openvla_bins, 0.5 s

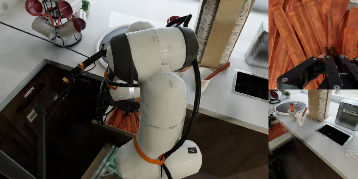R -37 132 1124, -2 74 67, -97 -18 17, 7. Camera 855, -1 -63 -78

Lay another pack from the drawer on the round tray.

119 124 97 107 115 118 1
